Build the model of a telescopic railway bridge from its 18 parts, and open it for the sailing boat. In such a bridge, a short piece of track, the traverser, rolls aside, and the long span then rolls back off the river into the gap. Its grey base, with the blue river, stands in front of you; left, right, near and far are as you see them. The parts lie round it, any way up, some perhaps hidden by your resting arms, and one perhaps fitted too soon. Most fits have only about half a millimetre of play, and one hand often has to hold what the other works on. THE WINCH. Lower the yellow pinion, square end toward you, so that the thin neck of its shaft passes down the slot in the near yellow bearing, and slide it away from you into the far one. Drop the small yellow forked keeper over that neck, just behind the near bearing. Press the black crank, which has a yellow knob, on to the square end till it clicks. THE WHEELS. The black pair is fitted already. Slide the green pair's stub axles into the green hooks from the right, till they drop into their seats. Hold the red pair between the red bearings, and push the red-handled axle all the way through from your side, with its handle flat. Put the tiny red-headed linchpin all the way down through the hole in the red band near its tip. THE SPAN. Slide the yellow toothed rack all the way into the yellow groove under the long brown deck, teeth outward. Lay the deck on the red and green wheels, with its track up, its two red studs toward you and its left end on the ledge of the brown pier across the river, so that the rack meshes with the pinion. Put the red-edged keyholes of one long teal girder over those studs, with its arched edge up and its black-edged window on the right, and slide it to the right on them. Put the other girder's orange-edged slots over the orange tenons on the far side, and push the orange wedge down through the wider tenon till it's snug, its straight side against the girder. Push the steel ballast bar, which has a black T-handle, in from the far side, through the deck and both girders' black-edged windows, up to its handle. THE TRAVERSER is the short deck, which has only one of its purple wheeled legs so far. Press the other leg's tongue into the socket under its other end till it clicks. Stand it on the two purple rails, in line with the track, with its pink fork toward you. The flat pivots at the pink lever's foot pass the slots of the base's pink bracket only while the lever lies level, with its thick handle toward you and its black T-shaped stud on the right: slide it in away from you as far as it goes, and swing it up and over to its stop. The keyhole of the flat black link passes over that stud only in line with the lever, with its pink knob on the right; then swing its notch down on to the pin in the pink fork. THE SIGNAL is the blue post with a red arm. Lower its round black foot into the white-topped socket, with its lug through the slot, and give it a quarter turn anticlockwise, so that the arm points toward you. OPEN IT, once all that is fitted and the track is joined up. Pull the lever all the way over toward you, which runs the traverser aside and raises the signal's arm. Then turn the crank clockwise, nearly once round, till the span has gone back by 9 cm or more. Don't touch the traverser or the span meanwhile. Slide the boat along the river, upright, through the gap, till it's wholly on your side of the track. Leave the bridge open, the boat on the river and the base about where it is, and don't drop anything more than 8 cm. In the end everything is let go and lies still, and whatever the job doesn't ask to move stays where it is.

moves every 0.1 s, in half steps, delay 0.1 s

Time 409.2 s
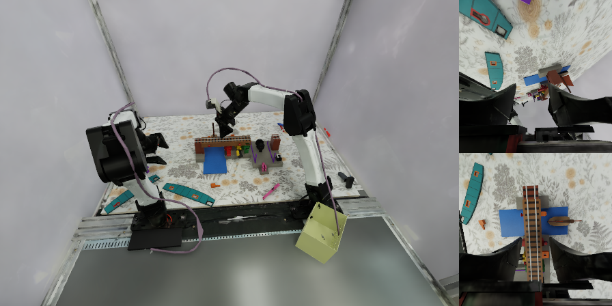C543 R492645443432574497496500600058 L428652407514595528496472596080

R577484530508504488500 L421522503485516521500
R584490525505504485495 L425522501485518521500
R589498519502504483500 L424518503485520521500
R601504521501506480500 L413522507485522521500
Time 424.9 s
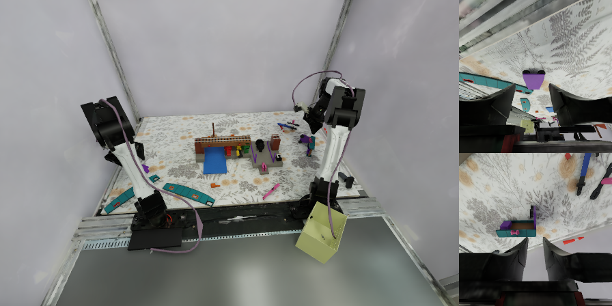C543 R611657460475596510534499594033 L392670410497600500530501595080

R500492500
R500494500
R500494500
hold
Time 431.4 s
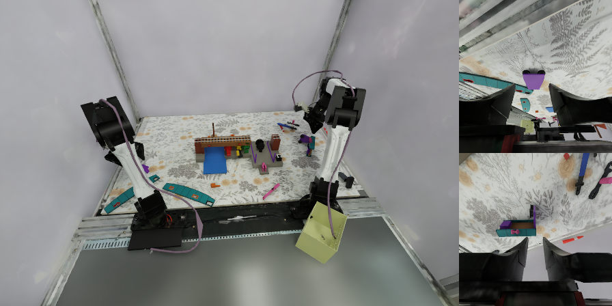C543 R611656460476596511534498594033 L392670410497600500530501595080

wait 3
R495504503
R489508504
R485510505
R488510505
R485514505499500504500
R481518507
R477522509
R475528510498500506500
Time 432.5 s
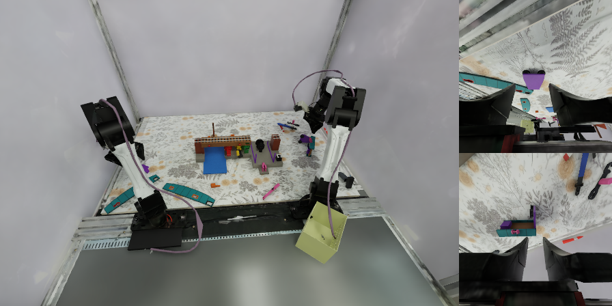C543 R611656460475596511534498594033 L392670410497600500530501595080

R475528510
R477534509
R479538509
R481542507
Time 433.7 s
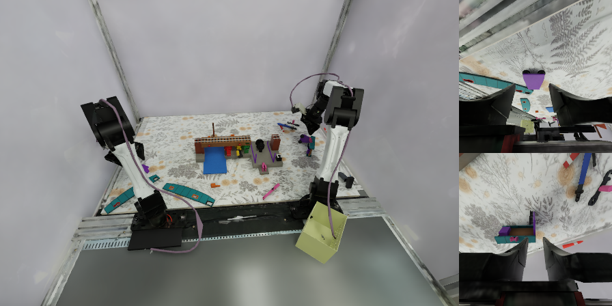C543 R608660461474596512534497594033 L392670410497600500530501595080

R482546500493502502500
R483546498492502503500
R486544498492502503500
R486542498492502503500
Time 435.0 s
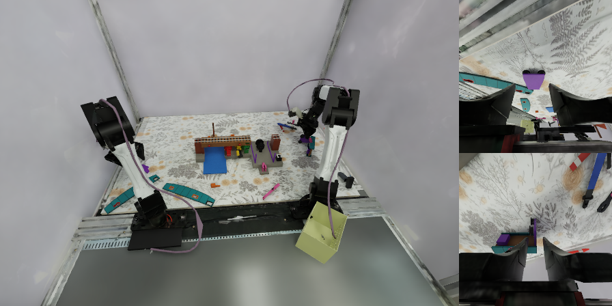C543 R606667462473596509534501594033 L392670410497600500530501595080

R501494498
R501494498
R501494498
R501494498
R501494498
R500494500
R500496500
R500496500
R500496500
R500496500
R500496500
R500496500
R501498498
R504502498
R504506498
R507512498
R507514498
R506516500
R507512504
R508510507
R508508507
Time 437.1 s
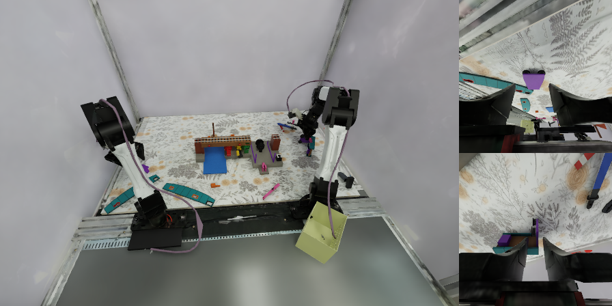C543 R605668461473596508534502594033 L392670410497600500530501595080

R508508507
R508508507
R508506507
R508506507
R506504505
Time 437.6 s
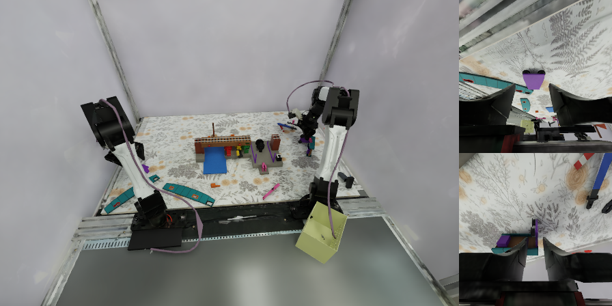C543 R606668461473596509534501594033 L392670410497600500530501595080

R503502503
hold
hold
hold
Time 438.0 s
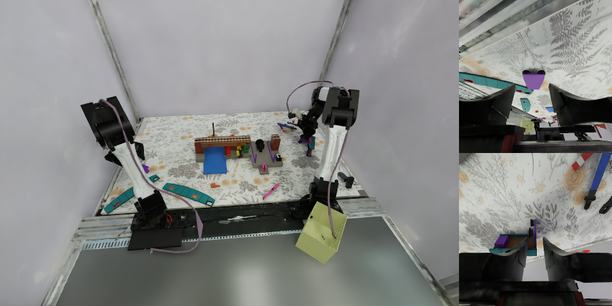C543 R606669462473596510534500594033 L392670410497600500530501595080

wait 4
R501502498 L502508501
L503514503502502501500
L503522503
R503502497 L505526504503502503500
L501526508
R503502497 L499524510
L498522511
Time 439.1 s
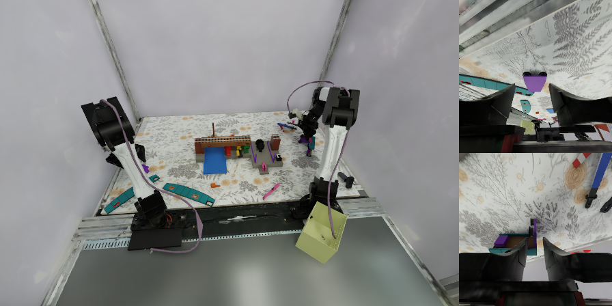C543 R606669462473596509534500594033 L393673409497600500530501595080

L498526509
L499522507
L500520506
L500514506
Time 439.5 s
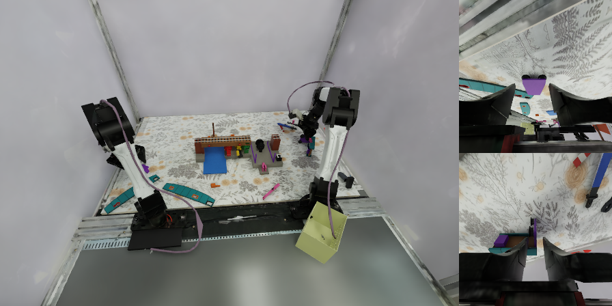C543 R607669461473596509534500594033 L392674410496600501530500595080

L500510506
L502510504
L503510503
L503510503
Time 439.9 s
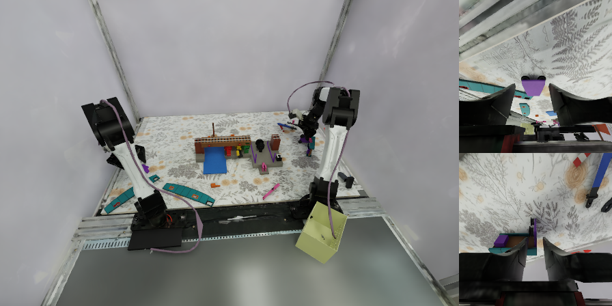C543 R607669461473596509534500594033 L392675410496600501530500595080

L502508501
L500504503
hold
hold
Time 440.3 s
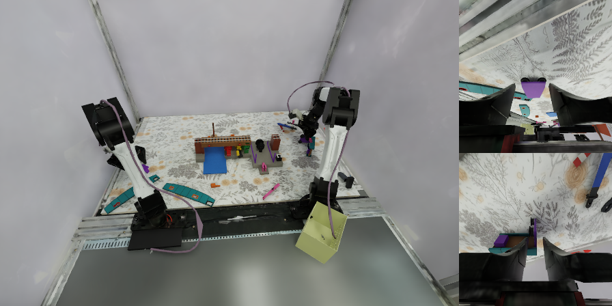C543 R607669461473596509534500594033 L392676410496600501530500595080

hold
hold
R500500500502500501467
R500500500502500501467
R499500502502500501478
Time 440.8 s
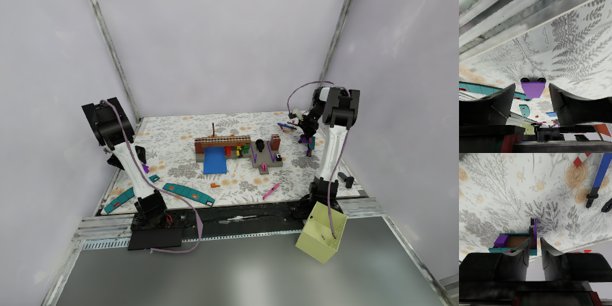C543 R606669461473596509534501594005 L392676410496600501530500595080

hold
hold
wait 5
L501500498500498500460
L501500498500498500460
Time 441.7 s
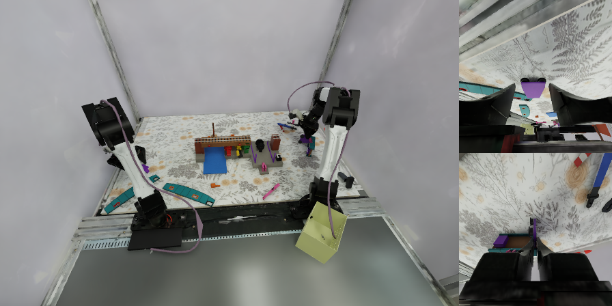C543 R607669461473596509534500594005 L392676410496600501530500595071

L500498500500500500460
L501500498500500500460
L501500498500500500460
L501500498500500500460
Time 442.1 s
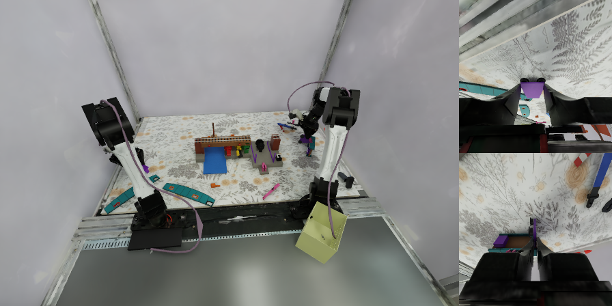C543 R607669461473596509534500594005 L392676410496600501530500595053

L500500500
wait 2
L500498500
R500490500 L501490498
R500482500 L501482498
R494462498500502500496 L504466498
R490442497500504500496 L507448501502500501490
R474422488499516504496 L517442502506500502490
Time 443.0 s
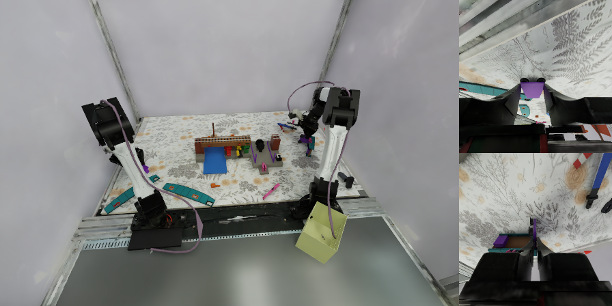C543 R606668461471595509534501594005 L393676409497600500531501595053

R460404482500526506496 L522434508512498508490
R462416480499526507496 L515442513513498509490
R447420476497528510496 L519454508513496506490
R439430469492530512496 L523470498509496502490
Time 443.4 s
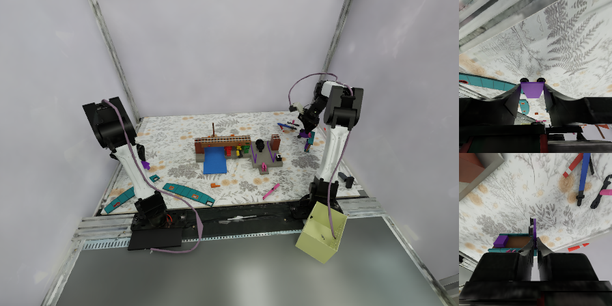C543 R601657460469594515542499591005 L395668411493600505531497595053

R433432464490534515496 L528476495507496501490
R425430459488534516496 L531470500509498502490
R420430455487534518496 L531464503513498503490
R418438451483532520496 L533464502513498503490
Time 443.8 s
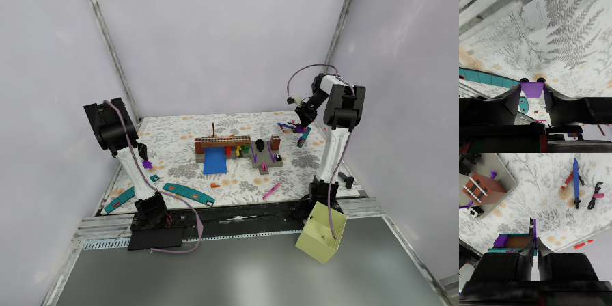C543 R592647457464591519554503584005 L399667410493600507531496595053

R437460457483526517496 L526470501511498502490
R434468457481524516496 L533466505514498502490
R431470454480524514496 L543464505517500502490
R418464451479524516496 L556458503521500503490
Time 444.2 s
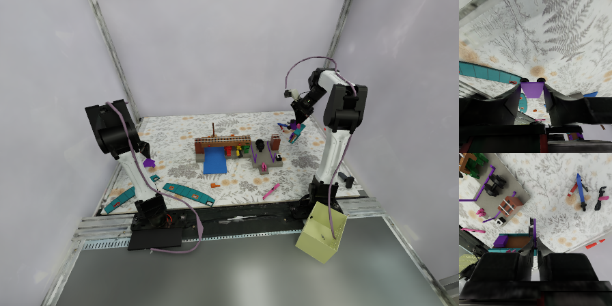C543 R583641452459589519561512578005 L404664409492599510531493595053

R430468459483518514496 L543460508520500504490
R427470459481516513496 L549456510523502504490
R427478456478516513496 L556456514527502502490
R414482453475516513496 L573454510528506501490
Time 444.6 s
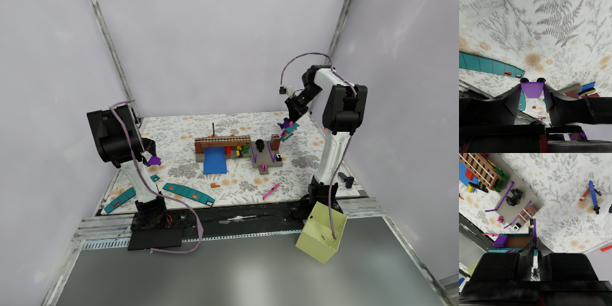C543 R572636448454587517565520574005 L413659409492598518534486593053

R427484459480512511496 L558456513527504502490
R427486459481512510496 L557452517530504499490
R426488460481510510496 L559454517530506499490
R414492455478510510496 L572454514531510498490
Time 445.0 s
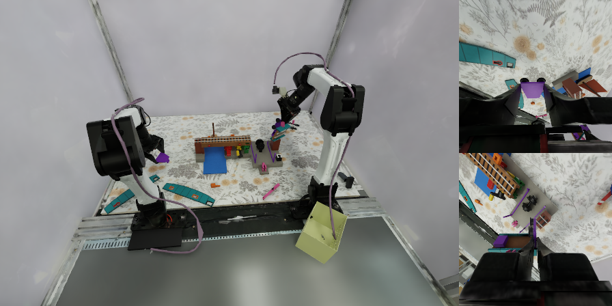C543 R561634442450586512565529570005 L423654408492595529538476589053

R426494466481506510496 L559456517530508499490
R425496467481506510496 L557454517531508498490
R425500470482506508496 L557456517530508496490
R414504465479504509496 L568452516532510496490
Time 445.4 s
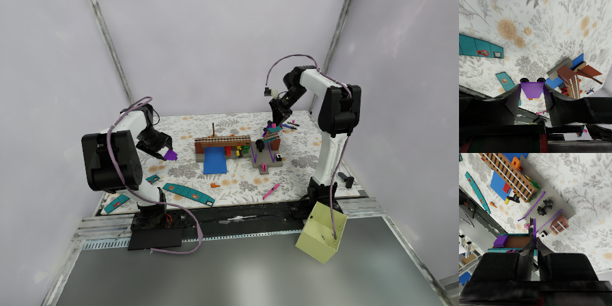C543 R550634437446584504564538567005 L434649408496592540544466583053

R424504472485502508496 L555456518530508496490
R424504475485502508496 L555452518531508495490
R426508479485502508496 L557450520532508493490
R419508478482502508496 L567446518533512492490
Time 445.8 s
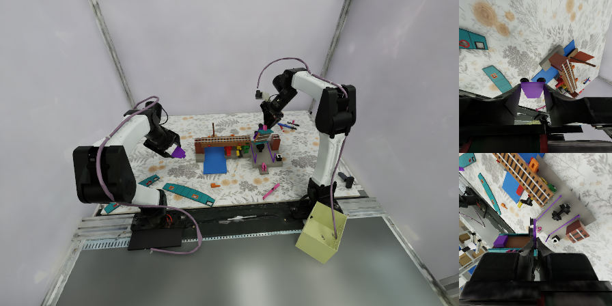C543 R539634431443582498561544566005 L444644408502587550550456575053

R419510478482500508496 L575438517538514490490
R428514483482502506496 L574436518537512487490
R437518488483502504496 L574436518537512487490
R449518495486504504496 L577434518536512486490
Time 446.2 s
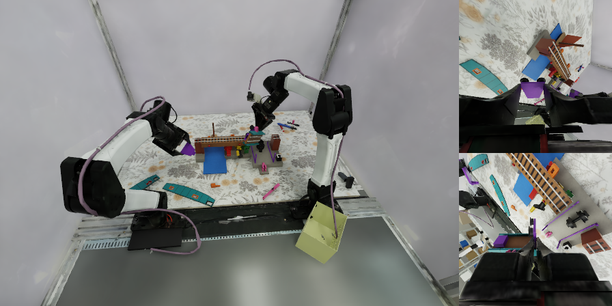C543 R529634427440579492558550564005 L457637406513579560555444562053

R459516499490502502496 L578432520536510483490
R466514503490504502496 L578430520534508482490
R475516505492502501496 L556440524530502484490
R479516506493502499496 L559436524530502484490
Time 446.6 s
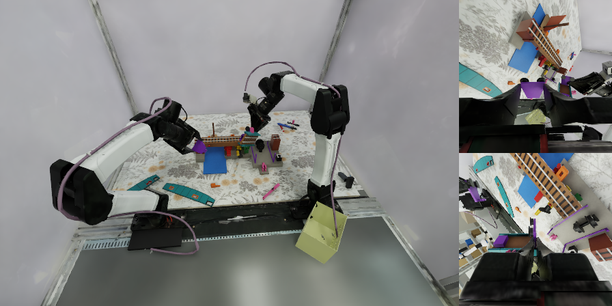C543 R526634426438578490557553563005 L470632405525572565558435550053

R482514506494502498496 L564432523530502481490
R484512507 L577424521532504478490
R484512507 L564430523528502479490
R485512508 L560428528530498478490
